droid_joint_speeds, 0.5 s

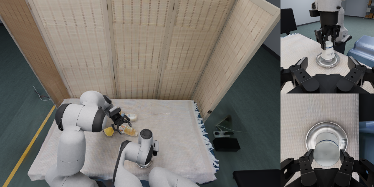R joints -21 -56 77 -174 73 123 35, 227 -114 103, 0 -1 -100, -100 7 0, 55. L joints -24 28 20 -118 -52 78 113, 374 27 179, -67 -68 -30, -71 71 0, 85. Camera -125 -69 1141, 67 0 -74, 3 -100 3

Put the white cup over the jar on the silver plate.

[-0.06, 0.00, 0.10, 0.01, 0.08, 0.01, -0.04, 0.35, 0.00, 0.00, 0.00, 0.00, 0.00, 0.00, 0.00, 0.00]
